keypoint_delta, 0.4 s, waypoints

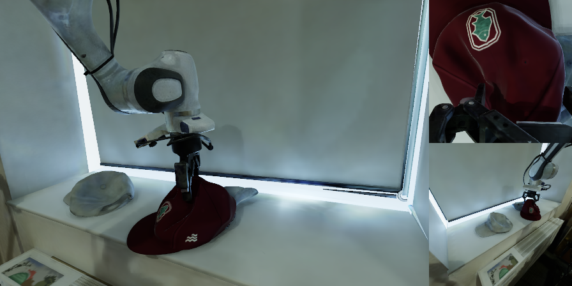R -74 252 570, 1 100 4, 15 -4 99, 88. Camera 338, -1 21 98, 100 6 0

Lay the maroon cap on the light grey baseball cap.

R499500502498502505495498505
